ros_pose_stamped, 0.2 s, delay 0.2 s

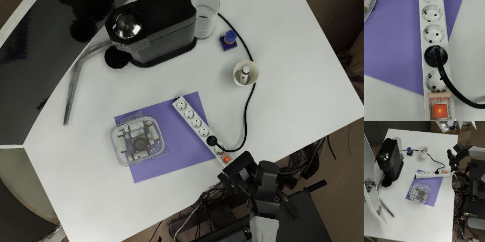R 280 -121 129, 60 21 -77, 24 -97 -8, 74. Camera 442 -9 1303, 5 -3 -100, -42 -91 0
pose: {position: {x: 0.2797, y: -0.1214, z: 0.1292}, orientation: {x: -0.937, y: -0.098, z: -0.326, w: 0.079}}
gripper: {position: 0.0740}

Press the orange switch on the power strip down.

pose: {position: {x: 0.2689, y: -0.1340, z: 0.1088}, orientation: {x: -0.942, y: -0.122, z: -0.308, w: 0.048}}
